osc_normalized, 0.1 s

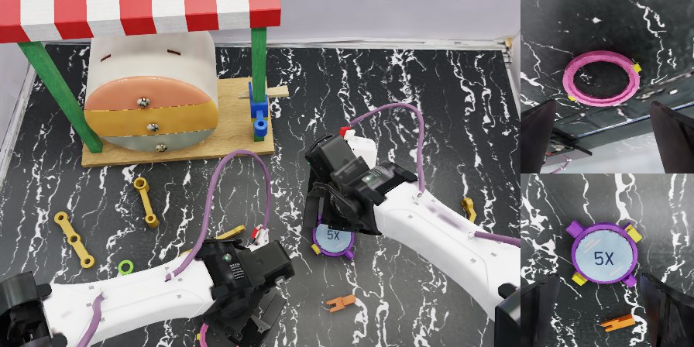R 290 -124 72, 37 -3 -93, -10 -100 -1, 78. L 102 71 46, 1 -3 -100, -50 -86 2, 89. Camera -7 10 853, 44 1 -90, 3 -100 0

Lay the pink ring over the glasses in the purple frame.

[0.000, 0.000, 0.000, 0.000, 0.000, 0.000, -0.74, 0.000, 0.000, 0.002, 0.000, 0.000, 0.000, -1.00]
